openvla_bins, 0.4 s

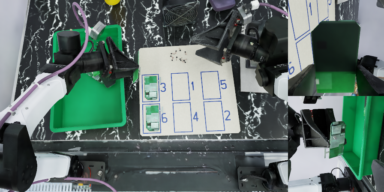R 154 -143 703, -84 -39 37, 31 21 93, 88. L -36 -86 753, 89 -19 41, 35 -27 -90, 43. Camera 850, -8 -30 -95

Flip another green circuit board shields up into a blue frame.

115 134 137 119 109 122 255 160 128 124 123 159 120 87
